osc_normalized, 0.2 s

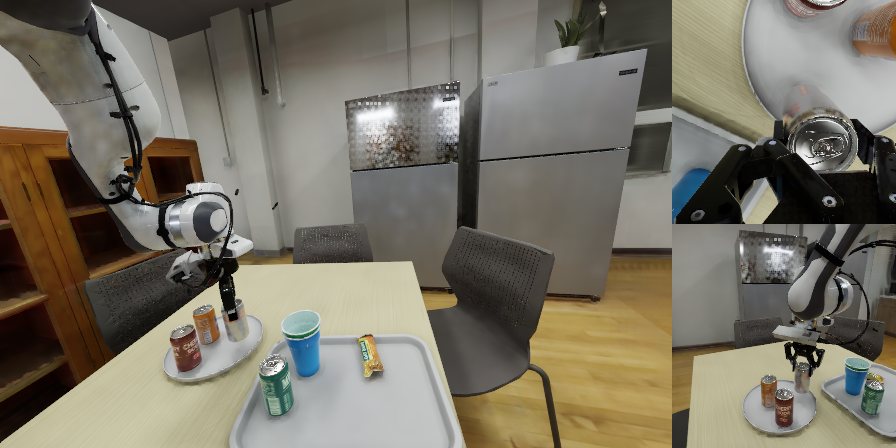R 567 174 123, 2 0 -100, 75 66 1, 59. Camera 87 -302 482, 92 30 -24, 29 -95 -10

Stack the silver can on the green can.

[-0.048, -0.086, 0.049, -0.002, -0.002, 0.033, 0.56]
